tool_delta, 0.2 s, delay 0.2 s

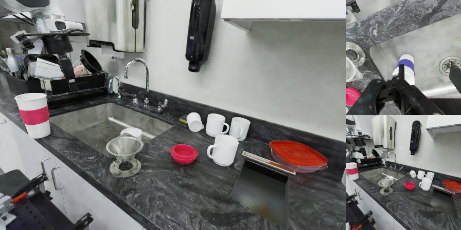R -339 167 595, 22 98 -1, -54 13 83, 62. Camera 378, 3 38 93, 100 -9 0

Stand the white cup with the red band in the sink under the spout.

R557519478502496531499
